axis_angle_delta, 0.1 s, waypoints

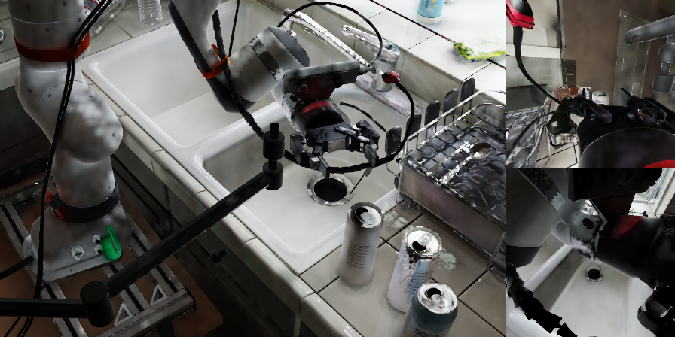R 315 -391 187, -31 -94 13, -95 31 -1, 79. Camera -201 -838 832, 42 58 -70, 81 -58 0

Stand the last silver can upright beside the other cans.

position: -0.4 0.7 0.6; rotation: -0.34 0.87 -0.36 1.0; gripper: 8.0
